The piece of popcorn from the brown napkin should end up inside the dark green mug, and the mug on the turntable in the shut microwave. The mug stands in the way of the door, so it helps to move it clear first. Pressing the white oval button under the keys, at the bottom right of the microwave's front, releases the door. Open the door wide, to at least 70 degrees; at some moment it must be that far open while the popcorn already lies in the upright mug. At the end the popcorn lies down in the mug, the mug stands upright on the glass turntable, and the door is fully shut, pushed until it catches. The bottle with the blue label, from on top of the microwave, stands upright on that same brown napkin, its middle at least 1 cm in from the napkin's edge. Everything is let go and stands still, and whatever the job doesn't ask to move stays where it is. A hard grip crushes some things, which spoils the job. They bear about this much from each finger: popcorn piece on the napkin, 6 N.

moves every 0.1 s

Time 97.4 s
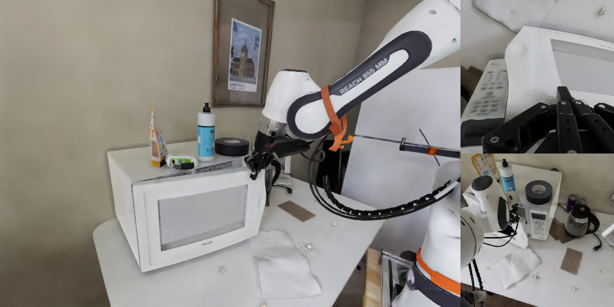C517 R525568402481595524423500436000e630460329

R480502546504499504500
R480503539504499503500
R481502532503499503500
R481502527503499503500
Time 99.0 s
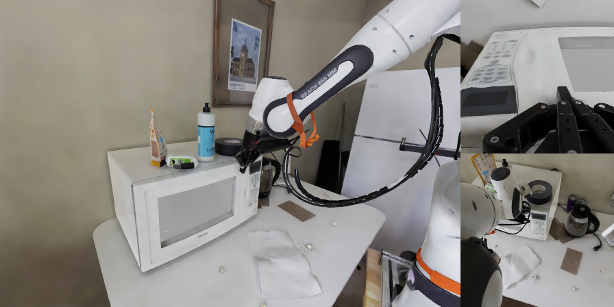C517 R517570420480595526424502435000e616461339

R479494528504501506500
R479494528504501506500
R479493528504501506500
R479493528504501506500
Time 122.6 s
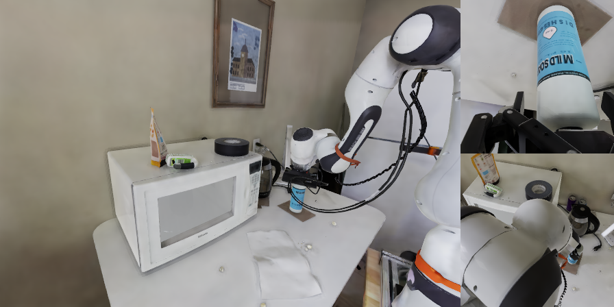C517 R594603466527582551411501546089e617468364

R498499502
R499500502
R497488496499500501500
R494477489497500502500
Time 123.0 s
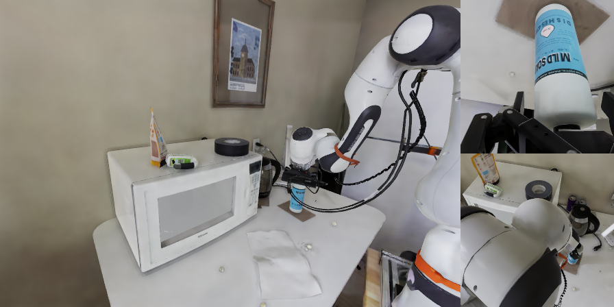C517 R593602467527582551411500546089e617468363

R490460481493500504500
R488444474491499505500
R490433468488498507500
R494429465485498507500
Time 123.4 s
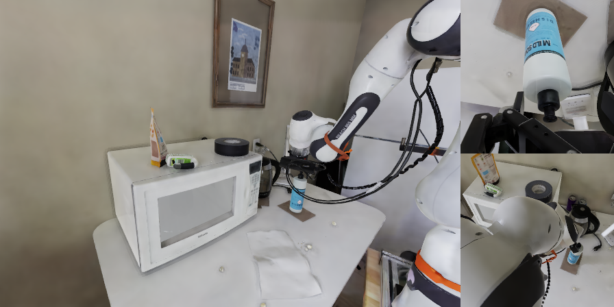C517 R588589465521588542412498548089e618464354

R498430463482498507500
R497433464480497508500
R498454472485496506500
R499473482491496504500
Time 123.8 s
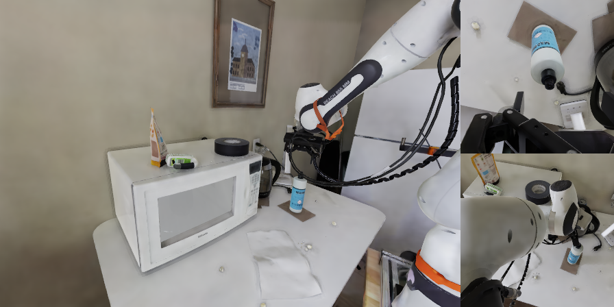C517 R587571458515595529412499548089e621461340

R501492488495497502500
R502501490496498501500
R502502491497499501500
R501502491497499501500
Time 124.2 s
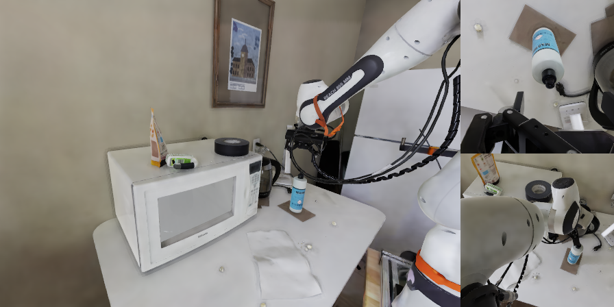C517 R587569457513595527411499546089e621460338

R501501492
R501500494
R502499495
R502498497
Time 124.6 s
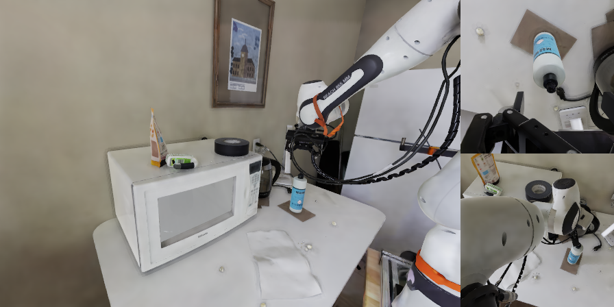C517 R587570456512596525411500546089e621460338

R502498497
R501498498
R500498499
hold
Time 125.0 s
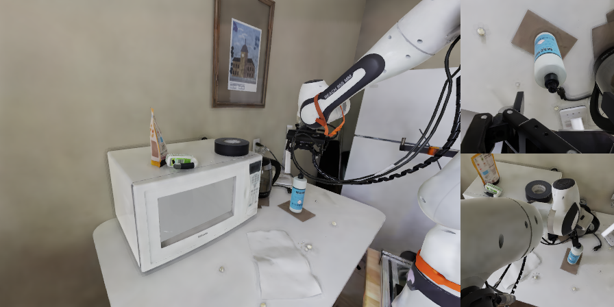C517 R588569455512596525411500546089e622460337

hold
hold
hold
hold
R511504491497496500460
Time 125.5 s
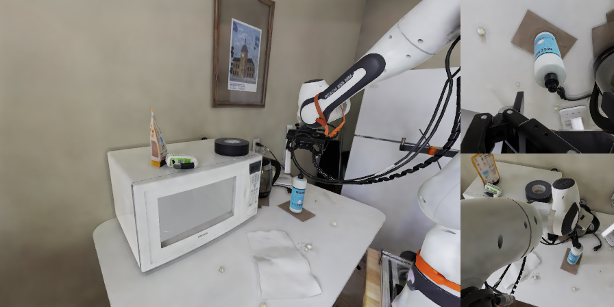C517 R588569455512596525411500545088e622460336

R522508482495493501460
R522507483496494501460
R527508480496492502460
R529510477495491503468
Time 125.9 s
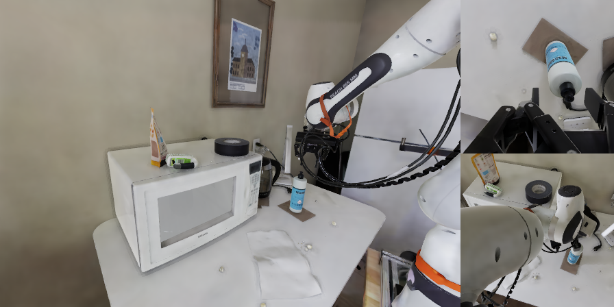C517 R595572450510598519408502539052e624460334

R532513475495489503477
R534520478495489503487
R533525483495489503500
R531529487495489503500
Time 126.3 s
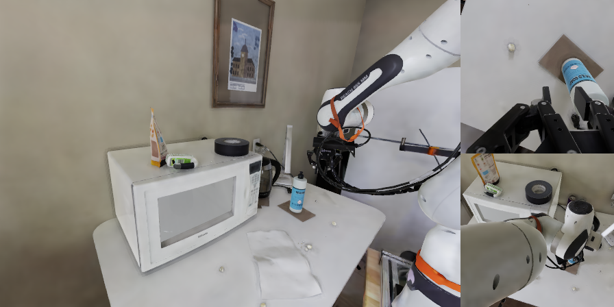C517 R606578442506599512404502529034e627460331

R529534494496489503500
R527538500497490503500
R526542504497490502500
R525545507497491501500
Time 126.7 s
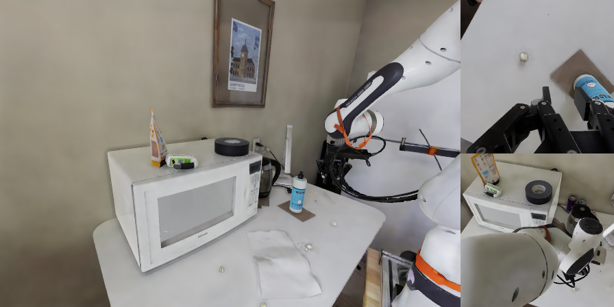C517 R614586439502600507402501520034e628460334

R525547509497492501500
R525547510497492501500
R525549510498493500500
R524550510498494500500
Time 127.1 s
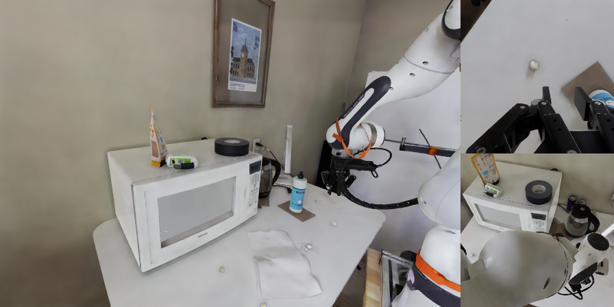C517 R622600438499600501401499511034e626461345

R522548511499495499500
R517538512500497499500
R515533513
R513529513
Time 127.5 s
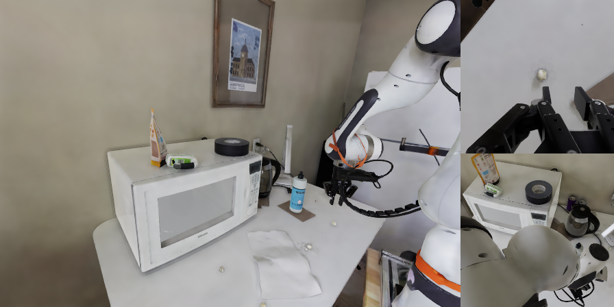C517 R625610437499600498400499508034e624463354

R512526514
R512524513
R511521513
R510518513
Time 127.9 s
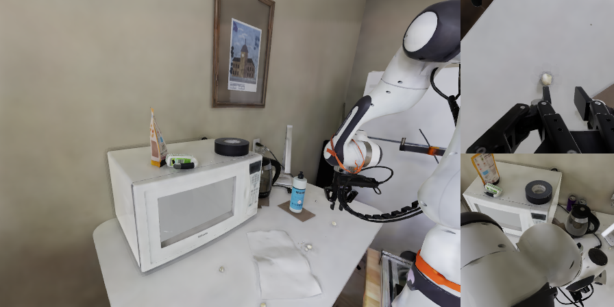C517 R626617436499600498400499508034e623465359

R509516514
R508516514
R508516513
R507516513
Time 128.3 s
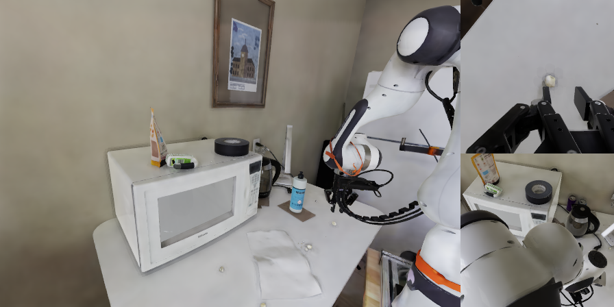C517 R628620436499600498400499508034e622467362

R507513513
R506510513
R505507513
R505506513
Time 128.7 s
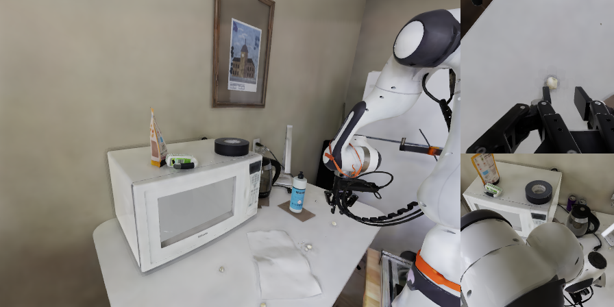C517 R628621437499600499400500508034e622467364

R504505513
R504505511
R503505507
R501503504
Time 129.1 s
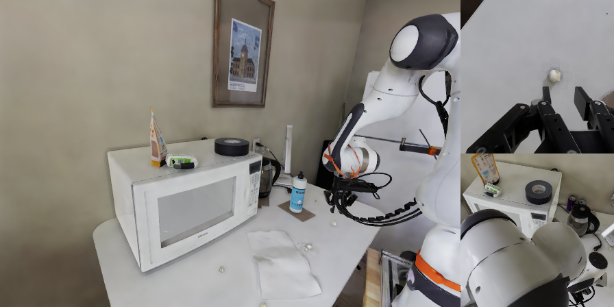C517 R629622439500600500400500508034e622468366

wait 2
R500498499
R500498499
R500498498
R500498498
R500498498
R500498498
R500498498
R500498498
R500498498
R500498498
R500498498
R500499498
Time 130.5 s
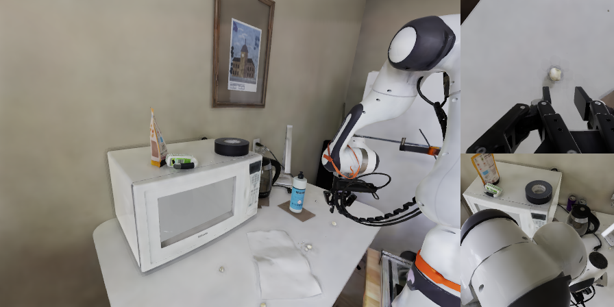C517 R629623440500600501400500508034e622469367

R500499498
R500500498
hold
hold
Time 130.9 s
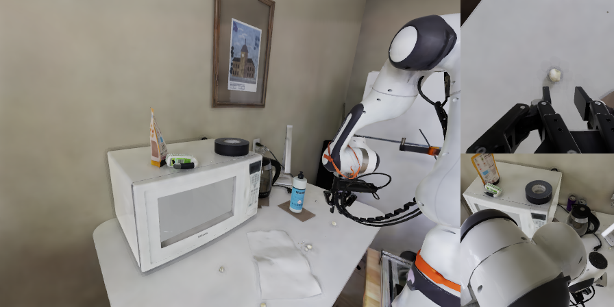C517 R629622440500600501400500508034e622469366

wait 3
R501511498
R501520497
R501521498
R500526500
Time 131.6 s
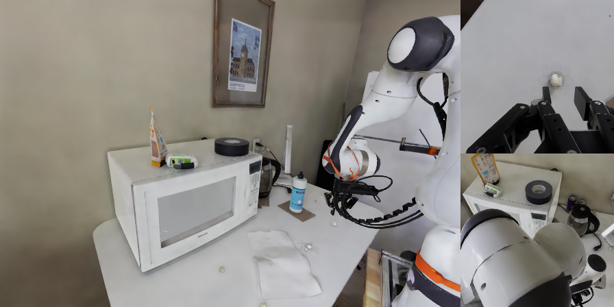C517 R629625438499600501400499509034e622469368

R500527502
R499527503
R499525504
R499522505
